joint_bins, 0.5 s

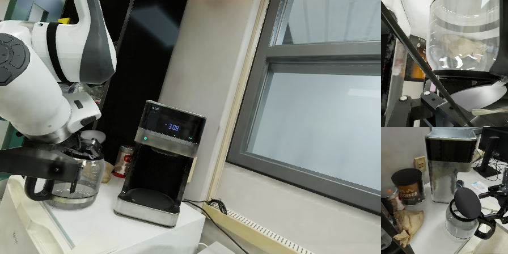R joints 21 31 -9 -125 138 136 -162, 619 205 160, 64 59 -49, -70 71 -7, 87. Camera 361 -323 304, 82 58 2, 55 -79 28

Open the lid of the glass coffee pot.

136 136 111 139 78 107 148 254
